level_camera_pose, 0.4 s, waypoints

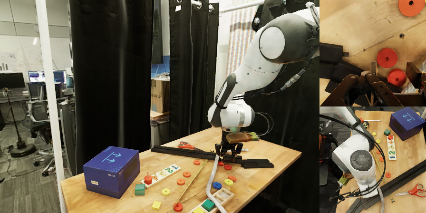R 333 491 803, 1 100 0, -99 0 -16, 46. Camera 537, -1 24 97, 100 2 0
R583623451501600500401500484046

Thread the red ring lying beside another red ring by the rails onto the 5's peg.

R584629451500600500401500485046
